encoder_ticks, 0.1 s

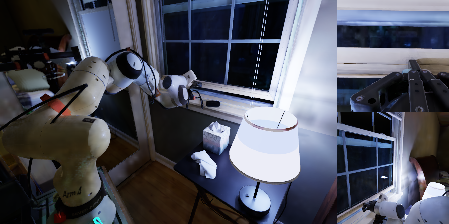R joints 48 65 -36 -81 13 208 23, 841 346 309, 93 21 -30, -22 97 -1, 0. Camera 38 -446 686, 49 74 -46, 81 -58 -7
2592,2782,1643,1130,2195,4409,2311,0

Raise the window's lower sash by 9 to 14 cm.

2591,2765,1640,1125,2191,4436,2312,0
